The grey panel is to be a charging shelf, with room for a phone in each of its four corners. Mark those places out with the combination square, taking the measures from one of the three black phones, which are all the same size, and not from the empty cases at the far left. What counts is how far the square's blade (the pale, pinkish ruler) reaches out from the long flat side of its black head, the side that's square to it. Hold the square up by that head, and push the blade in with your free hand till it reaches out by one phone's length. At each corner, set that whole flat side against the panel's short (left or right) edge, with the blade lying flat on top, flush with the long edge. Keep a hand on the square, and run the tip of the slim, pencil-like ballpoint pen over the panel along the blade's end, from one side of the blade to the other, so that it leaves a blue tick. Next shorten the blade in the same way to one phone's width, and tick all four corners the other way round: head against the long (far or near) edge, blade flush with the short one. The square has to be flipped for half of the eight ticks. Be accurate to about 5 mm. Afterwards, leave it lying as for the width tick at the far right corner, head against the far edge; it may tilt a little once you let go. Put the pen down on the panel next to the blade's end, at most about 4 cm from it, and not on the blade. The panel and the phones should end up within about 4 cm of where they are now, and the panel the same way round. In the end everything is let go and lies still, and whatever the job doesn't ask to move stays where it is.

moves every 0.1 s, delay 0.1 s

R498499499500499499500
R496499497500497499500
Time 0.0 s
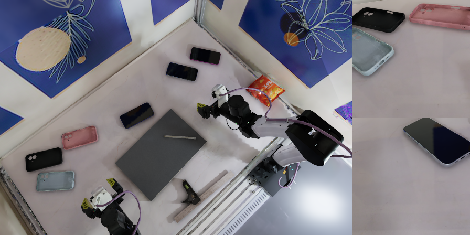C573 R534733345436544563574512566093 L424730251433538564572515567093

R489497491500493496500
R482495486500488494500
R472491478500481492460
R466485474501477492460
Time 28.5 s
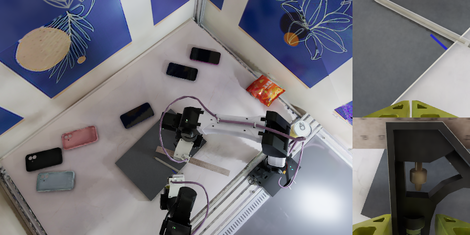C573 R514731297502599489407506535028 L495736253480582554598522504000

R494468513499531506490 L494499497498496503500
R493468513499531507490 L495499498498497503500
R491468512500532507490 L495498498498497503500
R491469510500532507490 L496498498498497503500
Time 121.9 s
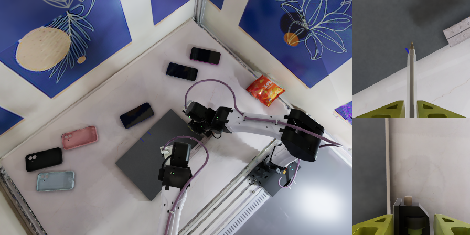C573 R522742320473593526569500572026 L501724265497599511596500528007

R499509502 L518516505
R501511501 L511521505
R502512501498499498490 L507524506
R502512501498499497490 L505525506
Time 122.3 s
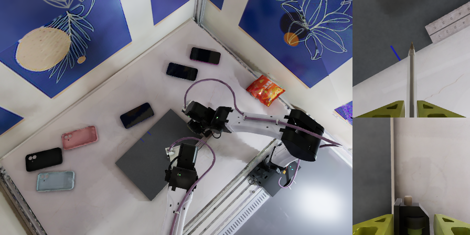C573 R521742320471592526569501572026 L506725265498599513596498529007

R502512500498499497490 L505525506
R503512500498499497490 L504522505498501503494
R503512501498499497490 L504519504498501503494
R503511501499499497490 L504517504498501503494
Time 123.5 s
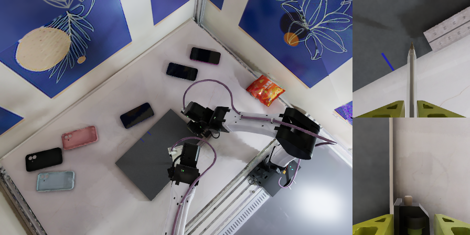C573 R521745320473593524568501573026 L507733266496599511596500529007

R496501495 L500499502
R497501496
R498501498
R498501498
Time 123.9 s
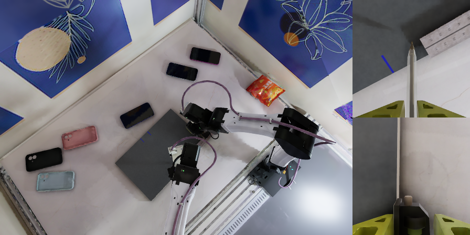C573 R520745319473593524567501574026 L507733267496599512596501529007

R499501498
R499501497
R499500497
R499500498
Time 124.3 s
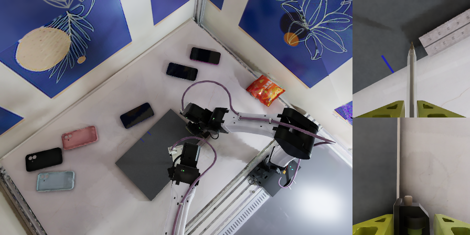C573 R520745319473593524568501574026 L507733267496599512596501529007

R499500498
R499500498
R499500498
hold
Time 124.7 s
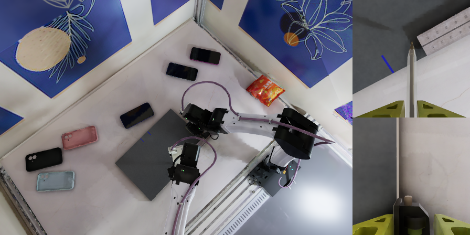C573 R520745319473593525568500573026 L507733267496599511596501529007

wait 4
L501502500
R500501499 L501503500
L501505499
R500501499500500499490 L501507499
L501508499
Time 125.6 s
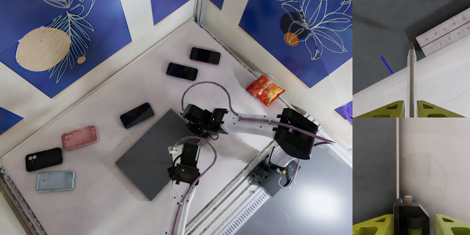C573 R520745319473593525568500573026 L507733267496599512596500529007

L501508498
L501508496
L501507495
L500507495
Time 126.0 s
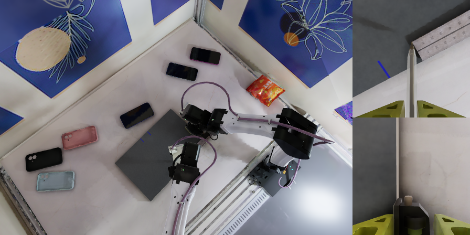C573 R520746319474593525568500573026 L507733268496599513596500529007

L500507495
L499507494
L499507494
L500505495
L501503495
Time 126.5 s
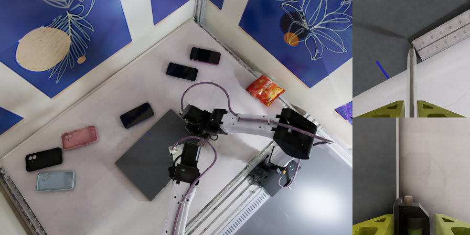C573 R520746319474593526568499573026 L507734268496599513596500529007

L502502494
L504503492
L506502490
L508502488
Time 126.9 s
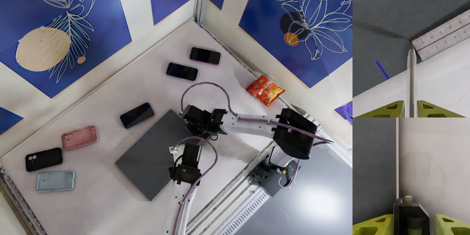C573 R520746319474593526568499573026 L507734268495599514596501529007

L509502487
L510501486498501497494
L511501486497501496494
L511501485496501496494
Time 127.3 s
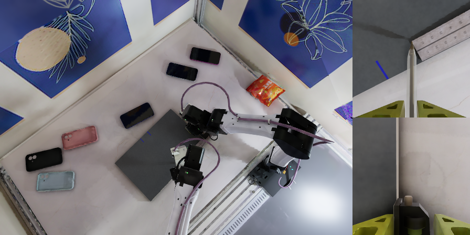C573 R520746319474593526568499573026 L508735268492598516596503529007

L510501486496501495494
L510500486496502495494
L510500486496502495494
L510500486495502495494
